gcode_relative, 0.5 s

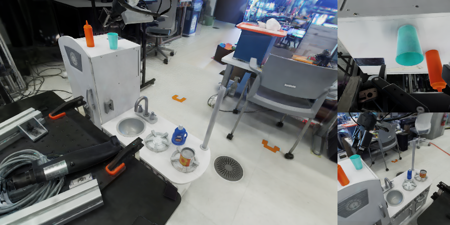R 657 386 475, 1 62 -78, -100 1 0, 85. Camera 166 -335 675, 64 46 -61, 64 -76 10

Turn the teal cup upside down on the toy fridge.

G91 G1 X0.2 Y-0.5 Z-0.6 A19.9 B0.0 C-0.2 S84.4
